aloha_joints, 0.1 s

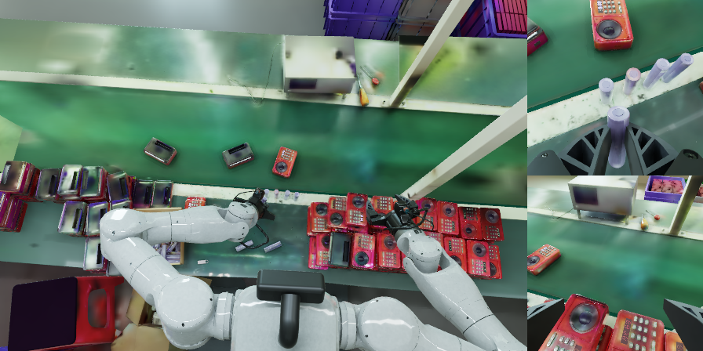R joints -6 21 -29 -132 72 9 -11, 366 -315 226, 79 21 -58, 27 -96 1, 89. L joints 27 -39 14 -120 -103 14 50, 369 73 95, 47 -25 -85, -38 -92 7, 17. Camera 29 48 1366, 33 2 -94, 7 -100 0
[0.470, -0.683, 0.247, -2.087, -1.798, 0.252, 0.869, 0.19, -0.110, 0.362, -0.503, -2.305, 1.262, 0.164, -0.186, 0.99]

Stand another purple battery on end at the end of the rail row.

[0.588, -0.583, 0.359, -2.047, -1.332, -0.059, 0.699, 0.00, -0.110, 0.362, -0.503, -2.305, 1.262, 0.164, -0.186, 0.99]
